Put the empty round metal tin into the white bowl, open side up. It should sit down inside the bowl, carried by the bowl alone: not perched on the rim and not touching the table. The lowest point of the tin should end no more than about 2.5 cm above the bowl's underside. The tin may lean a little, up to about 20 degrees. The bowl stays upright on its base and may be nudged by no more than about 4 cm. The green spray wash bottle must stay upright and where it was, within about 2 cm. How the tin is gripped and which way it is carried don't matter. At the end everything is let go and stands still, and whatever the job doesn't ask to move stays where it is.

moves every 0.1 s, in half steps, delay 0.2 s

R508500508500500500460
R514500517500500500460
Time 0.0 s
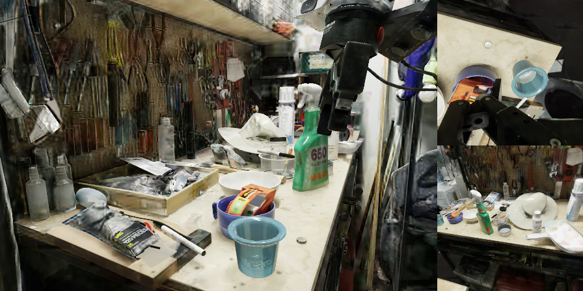C510 R536518346476596484481480404088e657423307

R536502543502500502460
R558502567502498502466
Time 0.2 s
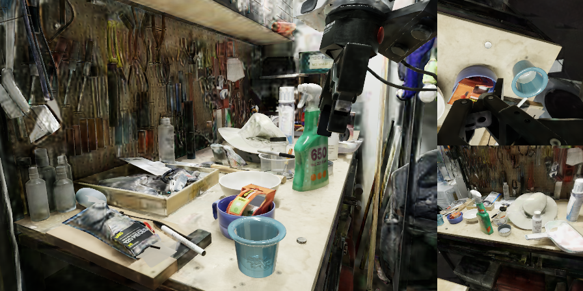C510 R536518346476596484481479404079e657423307

R586502597505498503476
R604500616507498503486
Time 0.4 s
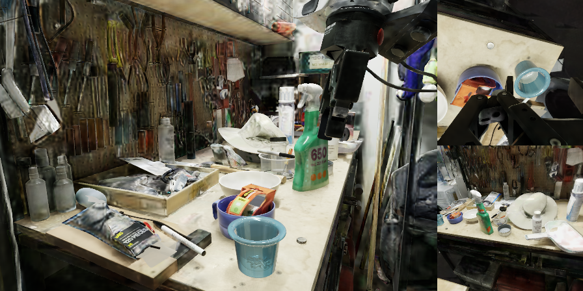C510 R538518349476596484480479404059e657423307

R613498626507496505500
R614498630507496505500
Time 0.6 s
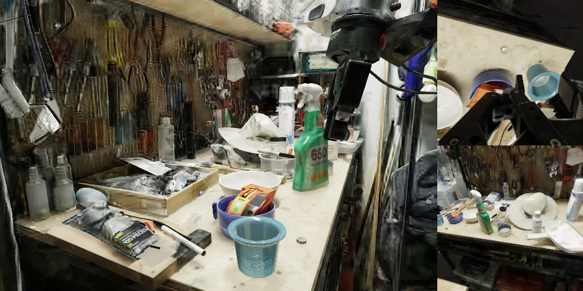C510 R543519356475596485480480404042e658423306

R610498633507494505500
R605496638509494504500
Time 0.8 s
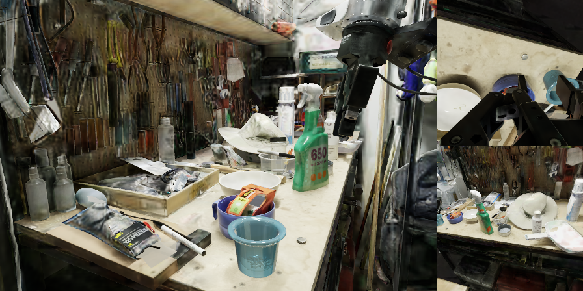C510 R551519366474596487481481404040e660424304

R599492644509494504500
R594492651511494502500
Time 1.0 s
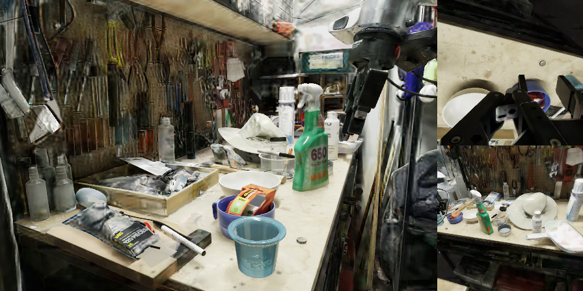C510 R559520376472595488482483403040e661425303

R588496660510494500500
R583500668510496498500
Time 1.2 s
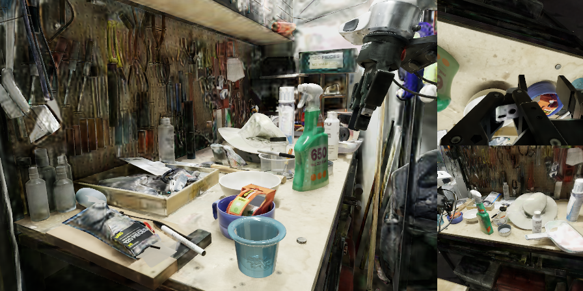C510 R567519386469595490483484403040e661425303

R575504676510496498500
R564506682510494498500
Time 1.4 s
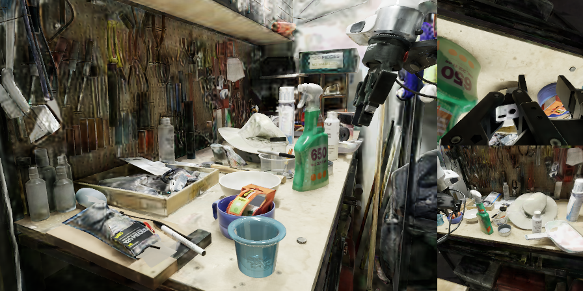C510 R573519396467594492484486402040e660424306

R543510687510494498500
R528512693510496498500
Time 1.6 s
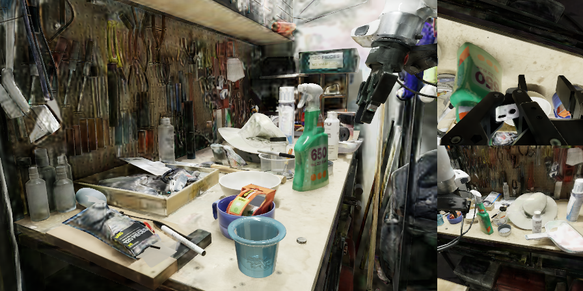C510 R580519408466594494484488402040e657422311

R508520695509496496500
R497528685509496494500
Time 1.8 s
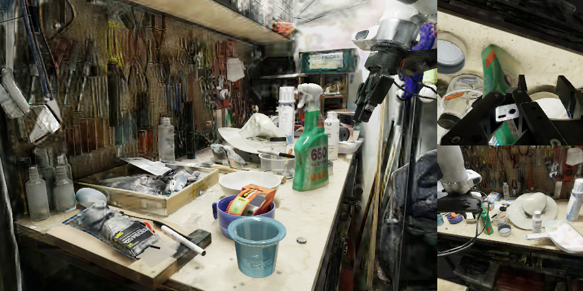C510 R584520419464593495485489402040e652421318

R494520651510496490500
R488526638511494485500
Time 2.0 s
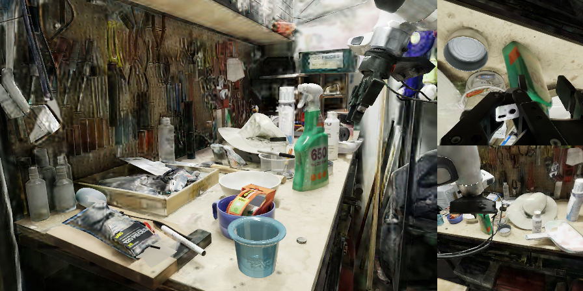C510 R584521431460592495486489402040e643419327

R483522606511494483500
R476544618509494486500
